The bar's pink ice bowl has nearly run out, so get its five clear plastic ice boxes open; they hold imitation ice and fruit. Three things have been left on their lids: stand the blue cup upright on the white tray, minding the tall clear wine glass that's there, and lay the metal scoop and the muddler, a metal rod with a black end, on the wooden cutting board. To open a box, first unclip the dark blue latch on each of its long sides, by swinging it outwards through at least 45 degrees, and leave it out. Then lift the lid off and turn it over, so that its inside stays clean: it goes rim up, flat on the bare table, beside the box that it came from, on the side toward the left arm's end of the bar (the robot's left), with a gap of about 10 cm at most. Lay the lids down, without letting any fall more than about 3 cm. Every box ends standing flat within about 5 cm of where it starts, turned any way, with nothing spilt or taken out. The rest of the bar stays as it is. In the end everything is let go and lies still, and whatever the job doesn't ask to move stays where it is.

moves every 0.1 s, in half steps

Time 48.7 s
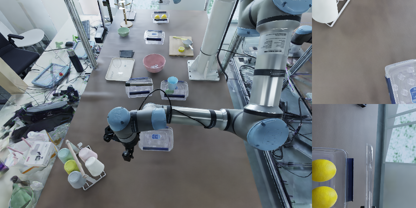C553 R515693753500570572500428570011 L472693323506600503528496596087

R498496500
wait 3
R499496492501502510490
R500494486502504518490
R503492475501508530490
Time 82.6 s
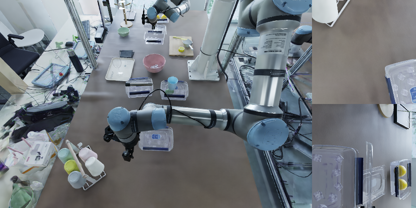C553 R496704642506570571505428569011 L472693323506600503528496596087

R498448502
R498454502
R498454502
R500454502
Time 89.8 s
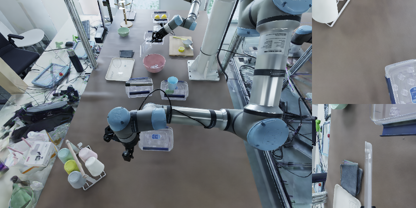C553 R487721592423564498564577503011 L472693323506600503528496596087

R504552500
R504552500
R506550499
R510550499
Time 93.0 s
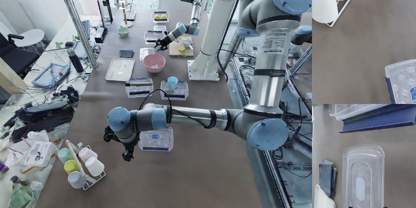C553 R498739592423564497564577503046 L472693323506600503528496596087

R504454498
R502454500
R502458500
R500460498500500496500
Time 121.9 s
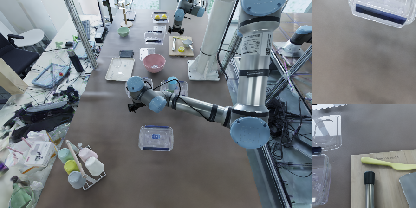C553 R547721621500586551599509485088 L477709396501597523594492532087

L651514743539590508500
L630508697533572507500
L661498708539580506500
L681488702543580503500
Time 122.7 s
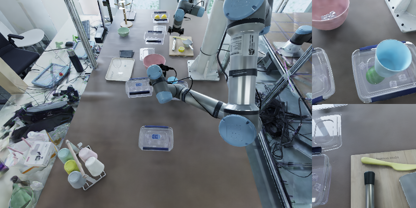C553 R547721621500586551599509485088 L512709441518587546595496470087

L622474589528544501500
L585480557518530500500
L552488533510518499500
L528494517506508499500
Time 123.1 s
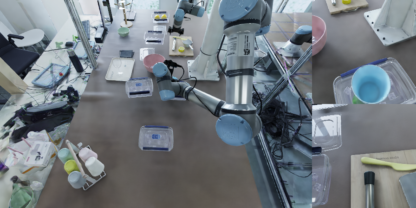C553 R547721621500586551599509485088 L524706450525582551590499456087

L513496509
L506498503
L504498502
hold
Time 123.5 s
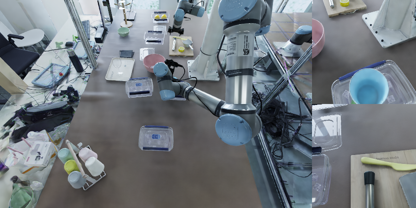C553 R547721621500586551599509485088 L525706451526582551590500455087

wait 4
L500506504
L501512508
L504522516
L504530520
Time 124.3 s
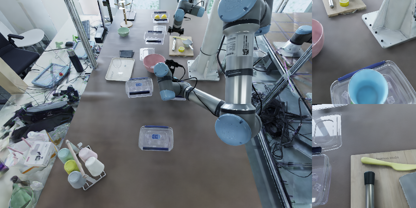C553 R547721621500586551599509485088 L526706451526582552590500456087

L507534523
L507538525
L509538525
L509540525
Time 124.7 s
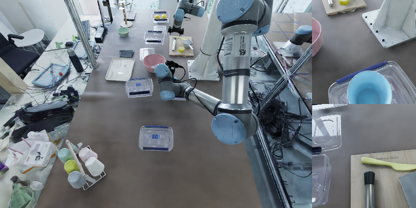C553 R547721621500586551599509485088 L527711454526582552590500456087

L509540525
L511540525
L511540525
L511540525
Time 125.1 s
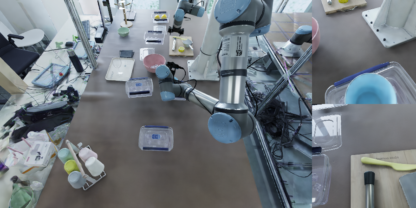C553 R547721621500586551599509485088 L528715457526582552590500455087

L511540527
L511540527
L509536523
L508532521
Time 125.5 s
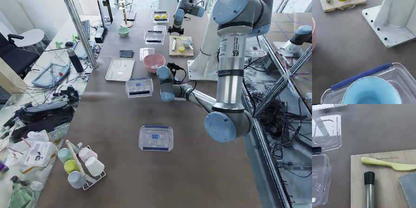C553 R547721621500586551599509485088 L530720460526582552590500455087

L506526515
L503520512
L503512508500500500460
L501508506500500500460
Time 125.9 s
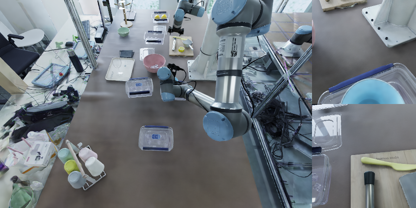C553 R547721621500586551599509485088 L530723461526582552590500455087

L500504504500500500460
L498504502
L498502502500500500460
L498502500500500500460
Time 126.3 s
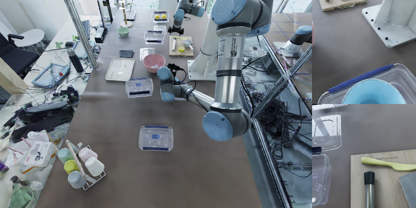C553 R547721621500586551599509485088 L530723462526582552589500455071

L498502500500500500460
L498502500498500500460
hold
hold
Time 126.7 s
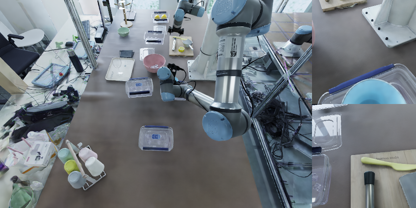C553 R547721621500586551599509485088 L530723462526582552589500455071

hold
hold
L500494498
L500488498
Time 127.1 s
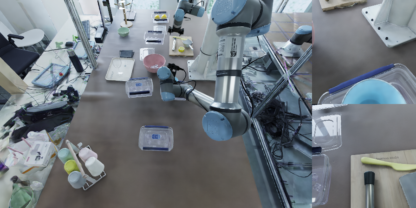C553 R547721621500586551599509485088 L530723462526582551589499455071

L500476498
L500464498
L500456498
L500462498
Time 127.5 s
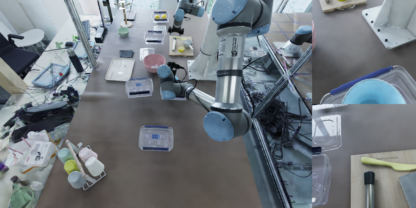C553 R547721621500586551599509485088 L530720462526582551589499455071

L498460498
L498460498
L498456500
L498452500
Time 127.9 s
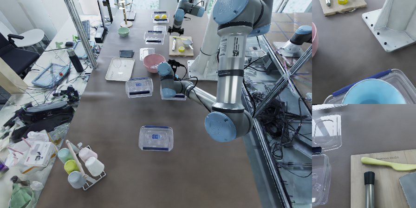C553 R547721621500586551599509485088 L530715462526582551589499455071

L498450500
L498460500
L494460503500494500490
L492458505500488500490
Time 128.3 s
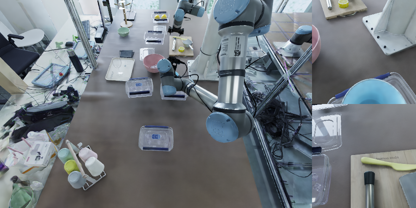C553 R547721621500586551599509485088 L530710462526582551590499456071

L490456505500484500490
L489454507500480500490
L489452507500478500490
L489452507500478500490
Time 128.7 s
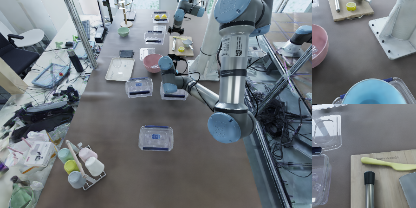C553 R547721621500586551599509485088 L529704463522582553593499463071

L489452509500478502490
L489452509500478502490
L487452509500478502490
L487452509500478500490
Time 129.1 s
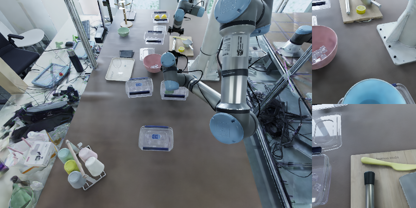C553 R547721621500586551599509485088 L528699465517582555596500471071

L487450509500478500490
L487452509500480500490
L487452509500480500490
L487452509500480500490
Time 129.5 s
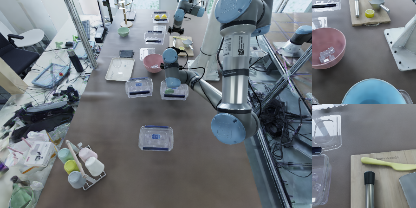C553 R547721621500586551599509485088 L526693466512582556598500480071

L487452509500480500490
L487452509500478500490
L487452509500478500490
L489454509500480500490
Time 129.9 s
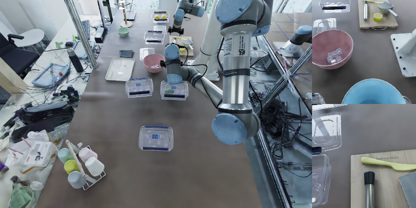C553 R547721621500586551599509485088 L525688467507582557599500488071

L489454509500480500490
L489454509500480500490
L487452509500478500490
L487452507500478500490
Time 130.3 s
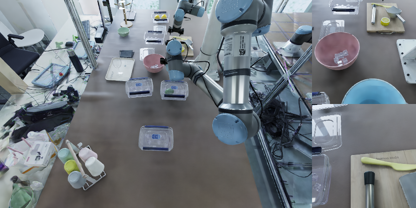C553 R547721621500586551599509485088 L524683469503582557600499496071

L488462505500482500490
L488462505500482500490
L489460507500482500490
L491466507500486502490
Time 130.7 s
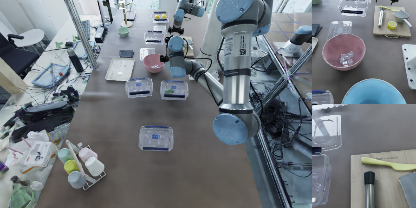C553 R547721621500586551599509485088 L522678470498582557600499504071

L493468507500488502490
L493472507500488502490
L494478505500490500490
L496482502500492500490
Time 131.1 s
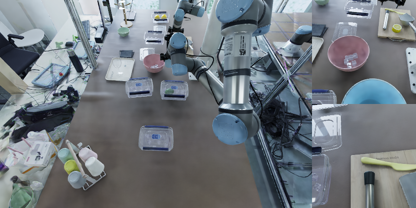C553 R547721621500586551599509485088 L521674470495582557600500509071

L498488502
L498492500
L498494500
L498496500
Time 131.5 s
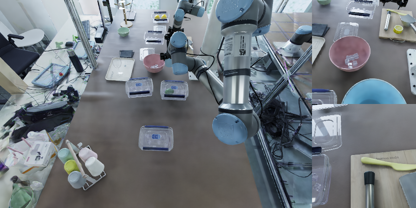C553 R547721621500586551599509485088 L521674471494582557599500511071

L498496500
hold
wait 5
L494506503500498500490
L475524511498492498490
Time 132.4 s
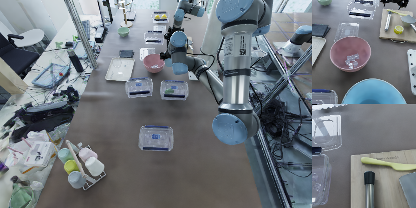C553 R547721621500586551599509485088 L521673471493582557599500512071

L446552524496482496490
L410588540493468493490
L376620560491456491490
L344648579489442489490
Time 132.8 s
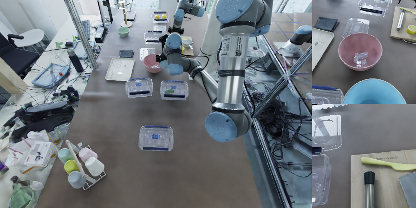C553 R547721621500586551599509485088 L513680474490583555598498520071

L320670600489432489490
L356636584491444491490
L346642599491438493490
L338648618491432493490
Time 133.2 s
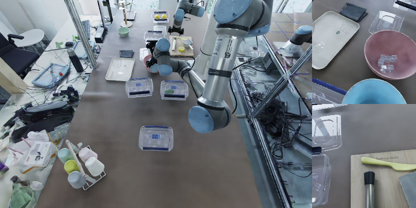C553 R547721621500586551599509485088 L491700486479586546588496547071

L320658642491422495490
L358626618494436497490
L355622634494432499490
L359614648494428501490
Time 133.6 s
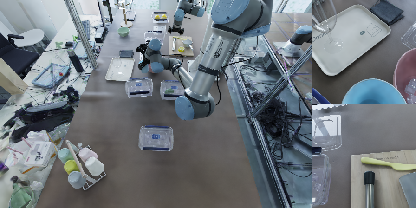C553 R547721621500586551599509485088 L474715499470588537573496569071

L355610670494420505490
L359600686497418508490
L374582691497418512490
L391560687500422514490
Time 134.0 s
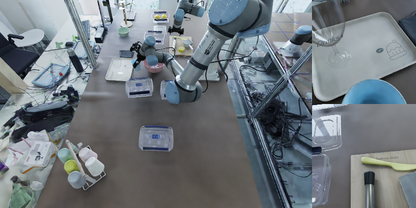C553 R547721621500586551599509485088 L454729522456587521543499590071

L412538674502430516490
L432520658502438516490
L450506636504448516490
L466500610503458514490
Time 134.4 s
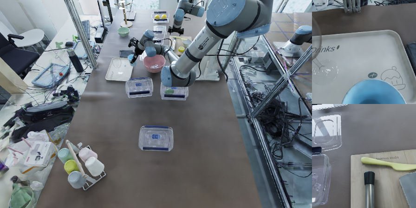C553 R547721621500586551599509485088 L445732542447584509517501599071

L478496581503470510490
L487498552501482506490
L495498531500490504490
L500500516
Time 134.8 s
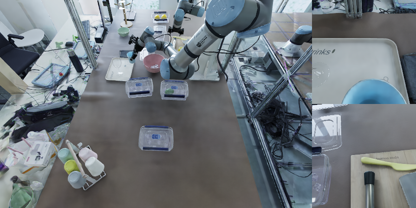C553 R547721621500586551599509485088 L442732549443582504507500600071

L501502508
L502502504
L502502502
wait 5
L492504501
L486506501
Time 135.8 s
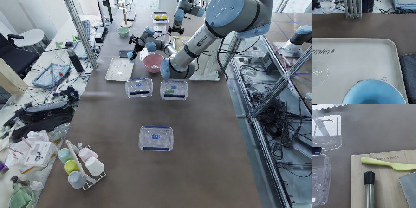C553 R547721621500586551599509485088 L443732550443582503506500600071

L476510503
L466512502
L458512500
L454514501
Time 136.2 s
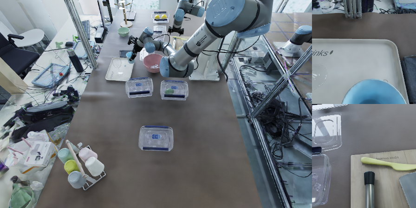C553 R547721621500586551599509485088 L439734550443582503506500600071

L452514501
L452514501
L452514501
L452516501
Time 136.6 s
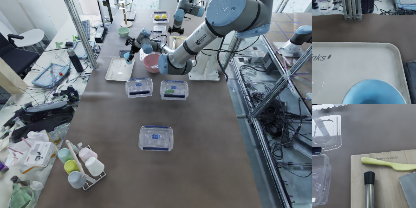C553 R547721621500586551599509485088 L434736551443582503506500600071

L458520502
L464526502
L474528501
L482528500
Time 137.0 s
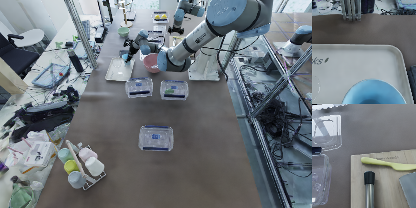C553 R547721621500586551599509485088 L430739551443582503506500600071

L488524499
L492518499
L494512499500500500517
L496506500500500500517
